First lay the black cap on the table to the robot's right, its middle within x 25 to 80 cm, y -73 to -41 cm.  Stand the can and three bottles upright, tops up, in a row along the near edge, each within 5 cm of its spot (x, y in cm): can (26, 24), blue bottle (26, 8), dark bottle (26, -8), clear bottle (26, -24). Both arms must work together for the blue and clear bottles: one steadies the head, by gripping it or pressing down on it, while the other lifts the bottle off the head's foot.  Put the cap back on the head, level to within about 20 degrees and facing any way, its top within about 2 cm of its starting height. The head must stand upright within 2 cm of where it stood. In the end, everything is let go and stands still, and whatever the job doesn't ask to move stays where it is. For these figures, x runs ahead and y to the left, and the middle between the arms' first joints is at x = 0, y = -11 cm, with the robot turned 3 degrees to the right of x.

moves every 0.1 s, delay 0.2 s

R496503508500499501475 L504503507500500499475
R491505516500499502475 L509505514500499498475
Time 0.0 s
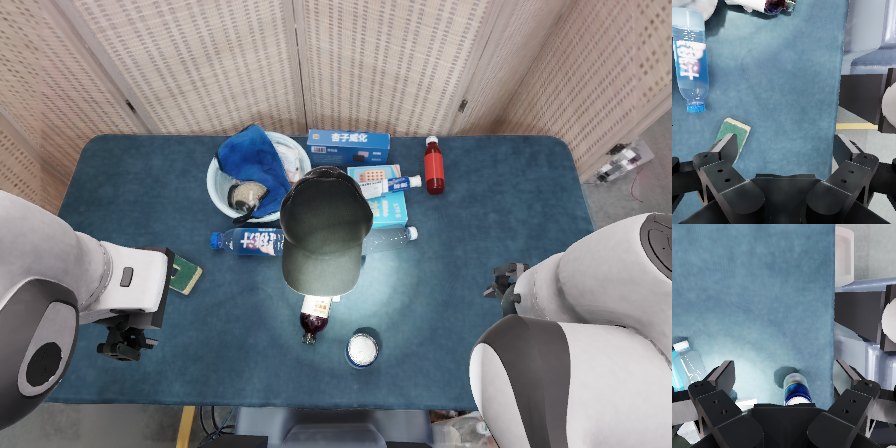C566 R562643269499600499493499400085e556557152 L433643273501600500501500400085e431557157

R484510530500497503477 L516509525500498497477
R478515542499496504491 L523514534499498496493
R471521556498495506500 L530519544498497495500
R466525566497495507500 L534523552498496495500
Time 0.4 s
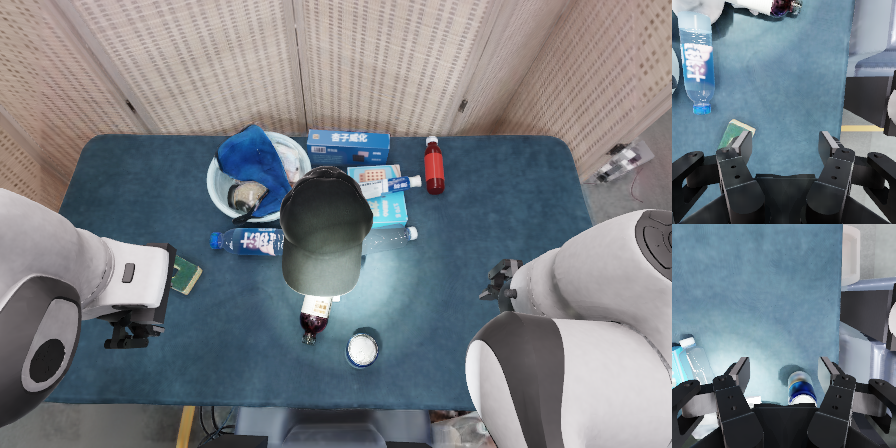C566 R560643274498600502494501400060e556555157 L435643277503600502502502400060e431555161

R463528573496494507500 L537526558497496494500
R462530577496493507500 L539527561497496494500
R462530577496492507500 L538527560497496493500
R463529576497492508500 L538526559497496494500
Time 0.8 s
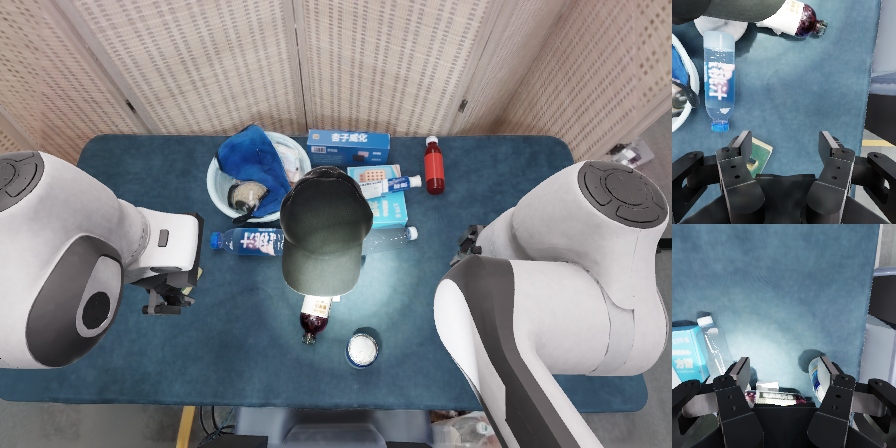C566 R550649291492600501499501400060e558550176 L445648291508600503504503400060e431551176

R466527571497493508500 L535523554498496494500
R468525567498494507500 L533521551498496494500
R472521559498494506500 L529518545498496495500
R473519554499495506500 L526516540499496495500
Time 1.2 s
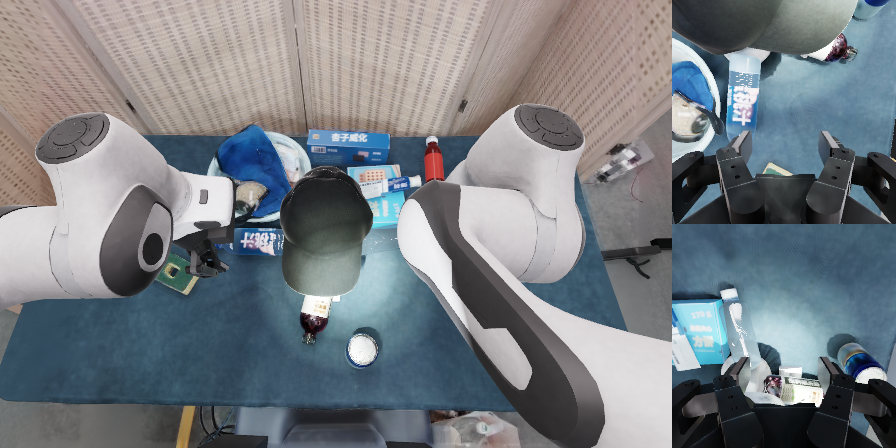C566 R541656311486599499505499400060e556550200 L454654306514599503507502400060e433549194

R477516545499495505500 L523514535499496496500
R480514539499496505500 L521513530499497496500
R483512530499496504500 L517511524499497497500
R486510523499497504500 L515509520499497497500
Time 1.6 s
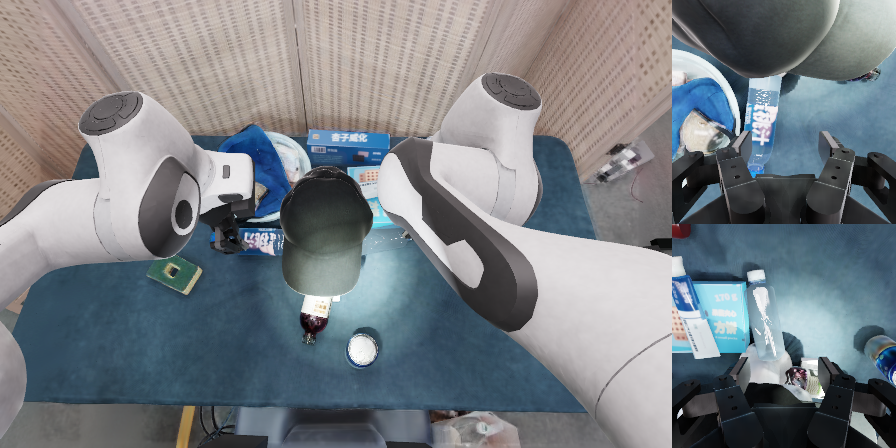C566 R534660324483599498509499400060e555553214 L460658316517598503510501400060e434550206

R490507515499497503500 L511507514499498498500
R492505509499498503500 L509506509
R494503505499498503500 L507505506
R495503502499498503500 L507504504
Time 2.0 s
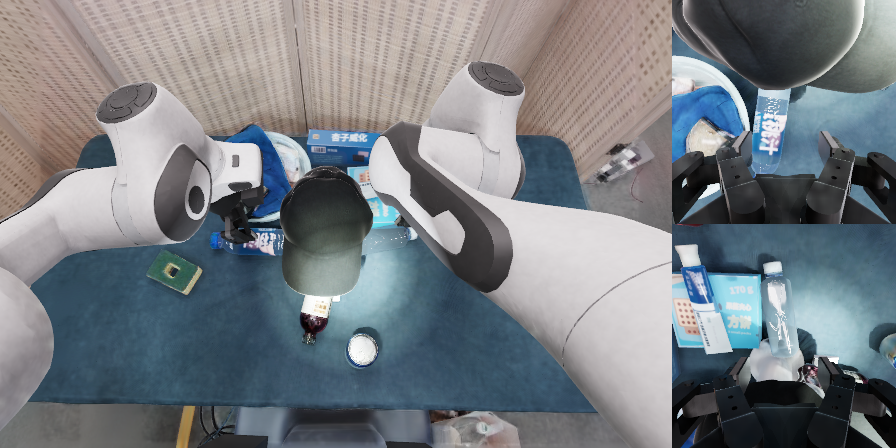C566 R532662330482598498510500401060e554555220 L462659320519598503510501401060e435550210

R495503501499498502500 L506504503
R495503501 L506504503
R496503501 L505504503
R497503501 L504503503
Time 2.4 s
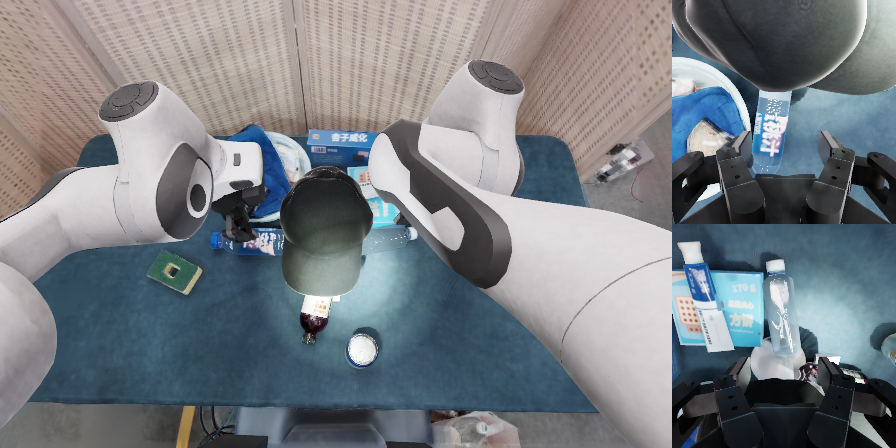C566 R532662330481598498511500401060e554555221 L463659320519598502511500401060e435551211

R499502501 L502502503
L501501502
hold
hold
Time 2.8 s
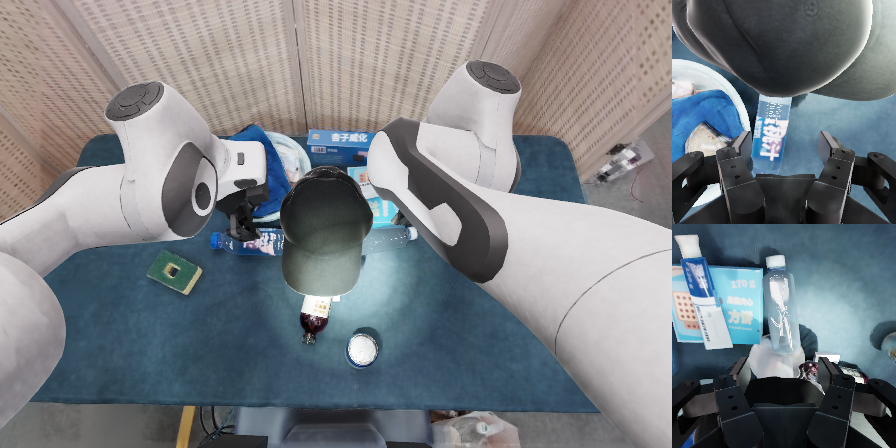C566 R531663330480598497512499401060e554556222 L464661321520598502511500401060e436551213

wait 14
R494505498 L505505499
R488510497 L510510500
R478514496 L521514501
R469516496500502500500 L529517502
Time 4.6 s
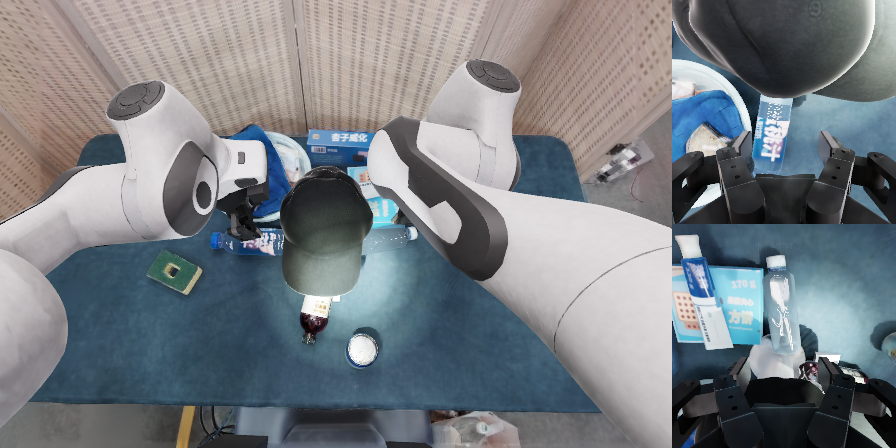C566 R530663330480598496512499401060e553556222 L464660322520598502511500401060e436551213

R465514498 L533516503
R463512500501503500500 L534514504
R467509501502503499500 L529510506
R471507502502504499500 L525507508
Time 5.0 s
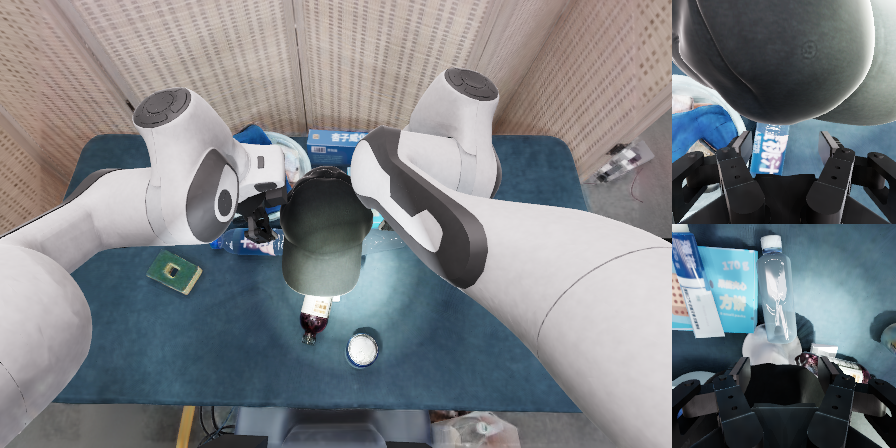C566 R522665328479598495514498401060e552556222 L473663321520598503512501401060e437552214

R475507502501503500500 L523505508
R476506502 L523504508
R475494502 L524494508501503499500
R475483502502503500500 L524483508501504499500
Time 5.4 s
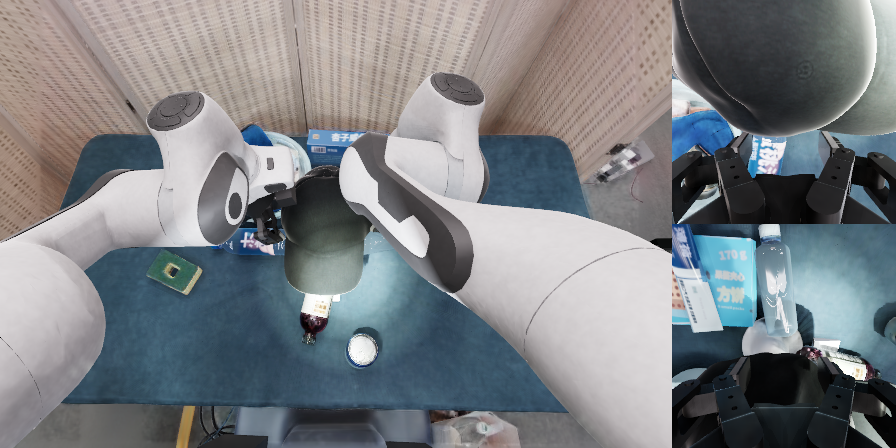C566 R521666327479598495512498401060e552556222 L474664321520598503514500401060e438552215

R472463500502504499500 L527464508501506499500
R469445498502505499500 L529449506501507500500
R471425492502506500500 L535430502501509500500
R472412488503506500500 L542418498501510500500
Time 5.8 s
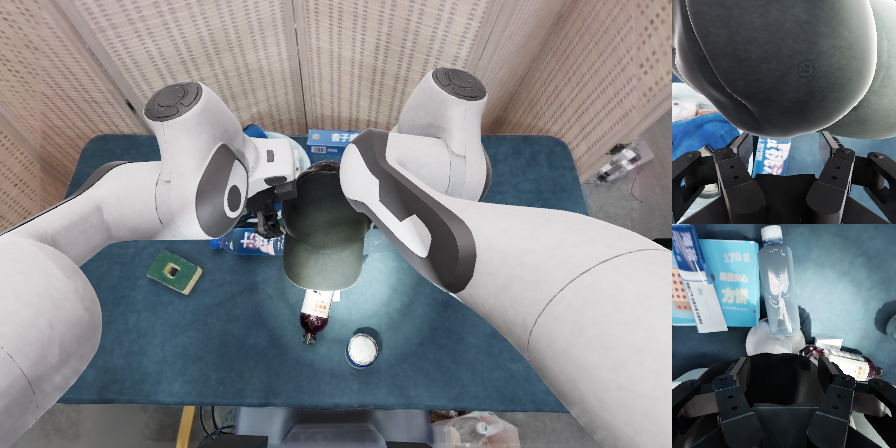C566 R521661329480598497509499400060e552555220 L474657324520598504513501401060e437551214

R494420478503507501500 L563426488501511499500
R515433470503508501500 L584440480501512499500
R536460463503508501500 L605468472501512499500
R548483459502507501500 L617491467500512499500
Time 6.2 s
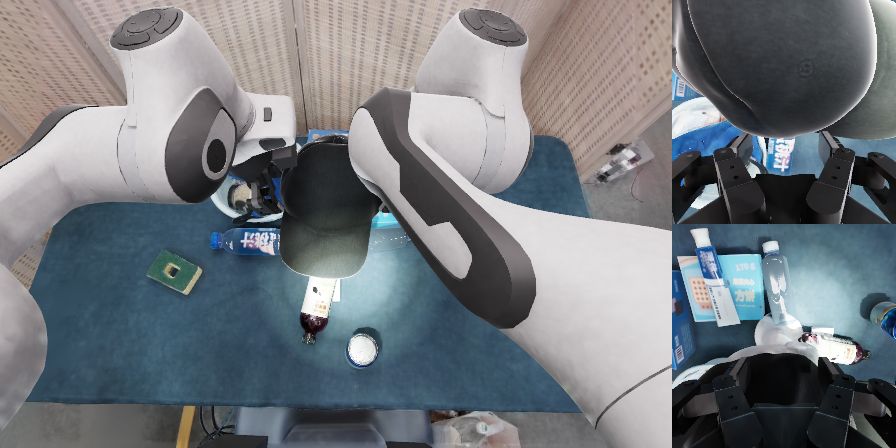C566 R527638326482598500502501400060e554551209 L480634324520598505506504400060e437550208

R551499457503506502500 L620506463499511499500
R551504458503505502500 L620512463500511499500
R550506461504505502500 L619515466500511498500
R549506464505505502500 L619516468500511498500
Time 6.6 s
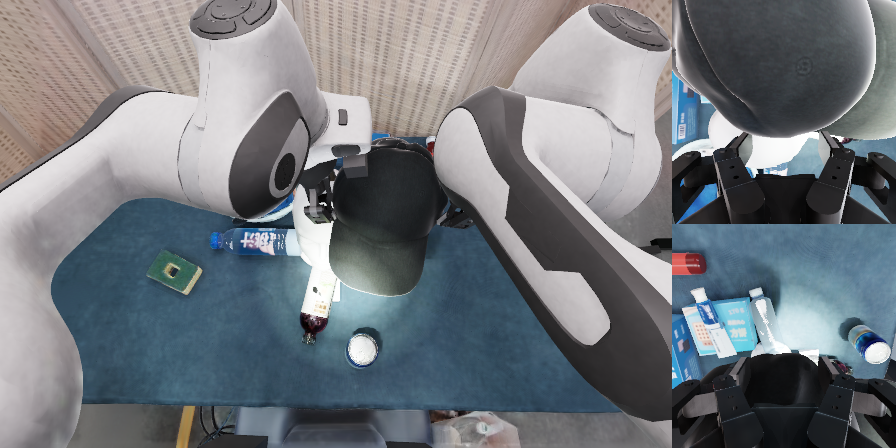C566 R552635314483599501494500400060e558549195 L506630315520598505499505400060e440550207

R548512467506505502500 L617522470500511498500
R548517470506505502500 L617528471500511498500
R546526472506505502500 L615537472500511497500
R545532473506505501500 L614544473500510497500
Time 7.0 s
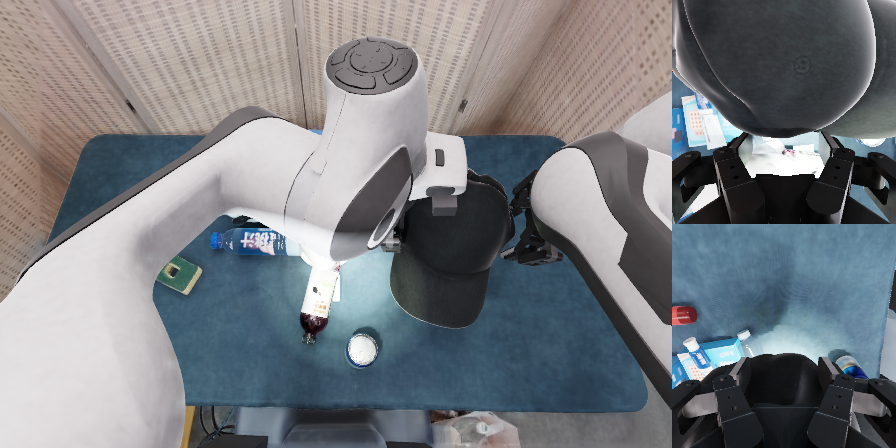C566 R578639302483598504486502401060e560549186 L531634306519598505492507401060e446552211

R543537475505504501500 L612549473500510497500
R543539476505504501500 L611551472500510497500
R543540477504504501500 L612551472500510496500
R544542479504503501500 L613551472500510496500
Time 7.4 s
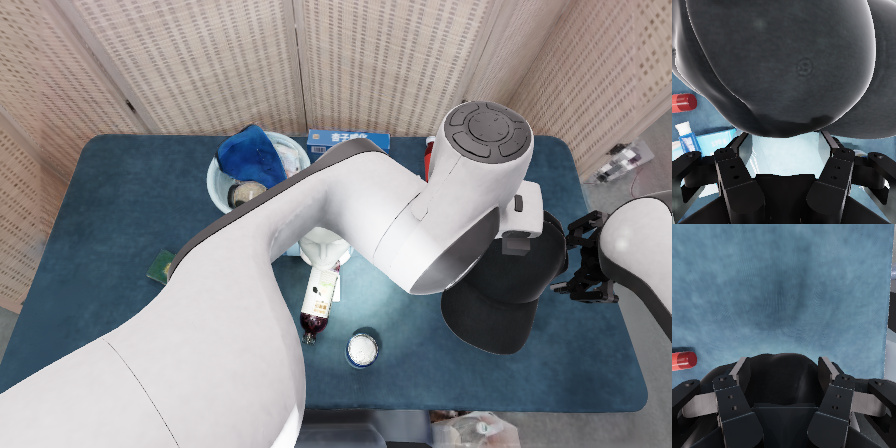C566 R601650291484598509479505402060e563549184 L555646299519598505485508401060e456557220

R540552483503503501500 L608557473501510495500
R535561486502503501500 L604563475501510495500
R520574493 L589573479501507495500
R508583500500499503500 L576580482500505495500
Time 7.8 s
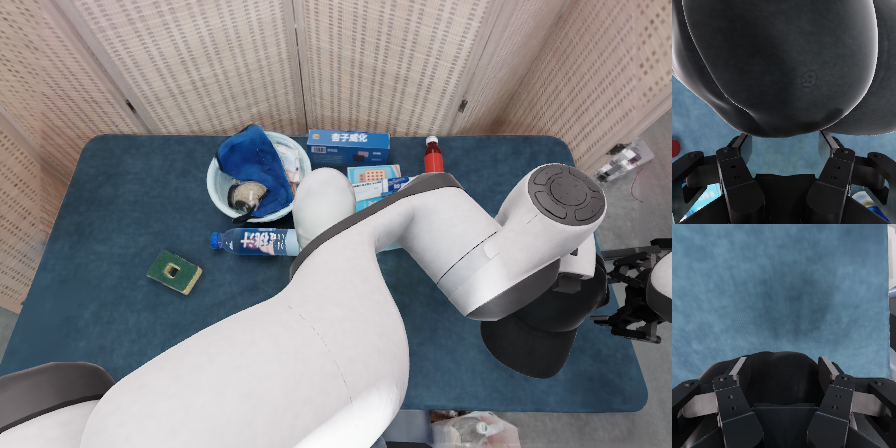C566 R623662280486598514473510404060e566549188 L577662292519598505478509403060e468567229

R495585505499498503500 L559581486500504495500
R488584508497497503500 L548577488500504495500
R483576509497496503500 L540567489501504495500
R482568511497496502500 L536557490501503495500
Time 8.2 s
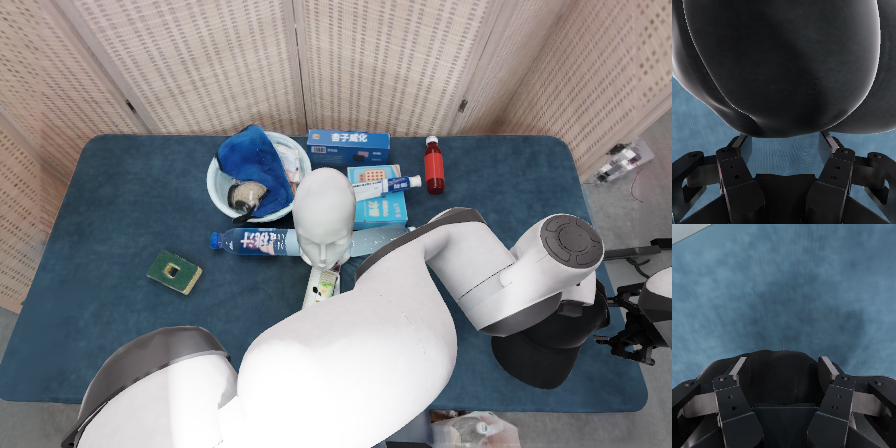C566 R632685276486598517470512405060e572552204 L587686289519598503476508403060e479579235

R483556512498496502500 L533545492502503495500
R484547512498496502500 L531536493502503495500
R486537511499496503500 L530526493503503495500
R487529511499496503500 L528519493503503495500
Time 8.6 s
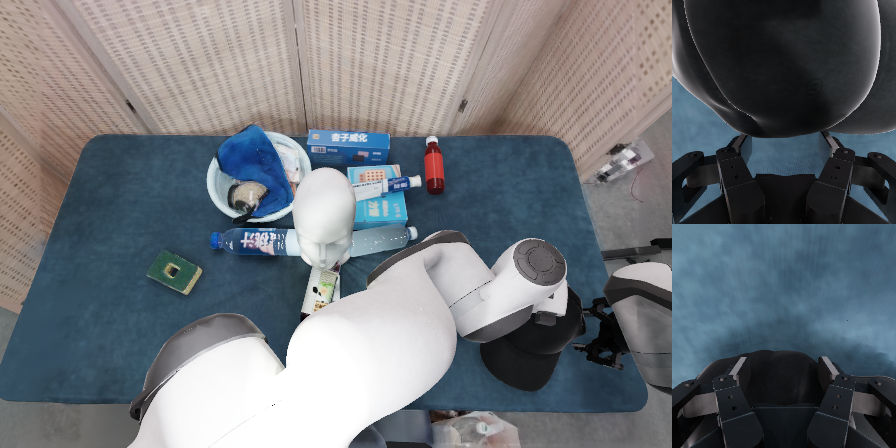C566 R633703275487598515470510405060e575557220 L588703288519598502476507403060e484587239

R486519511500497503500 L527510494503503496500
R484512511500497503500 L526506493502503496500
R483508511500497502500 L524506493502503497500
R482508511499497502500 L524506493502503497500
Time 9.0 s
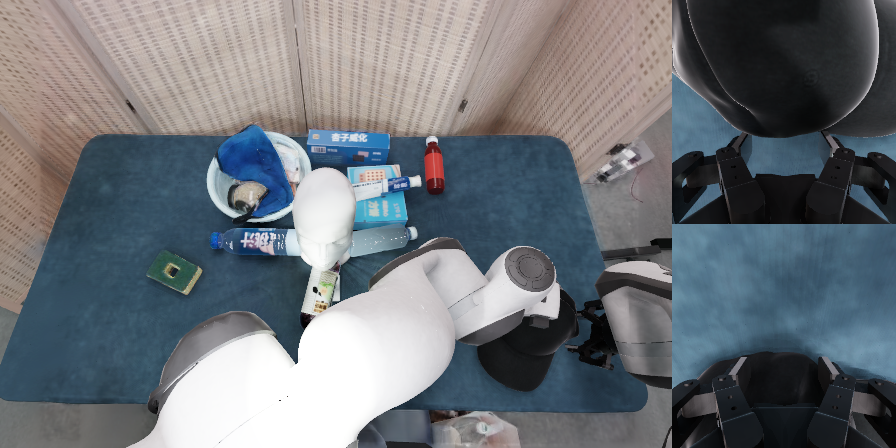C566 R634708275486598515471510405060e578560226 L589707288520598503476508403060e485590240

R482508511499497502500 L524506493502503497500
R482508511499497502500 L524506493502503497500
R482508511499497502500 L524506493502503497500
R482508511499497502500 L524506493502503497500
R492506508499497502525 L514504496502503497525
R501505506499497502525 L504502498502503497525
R513493502499494502524 L490491501502502497523
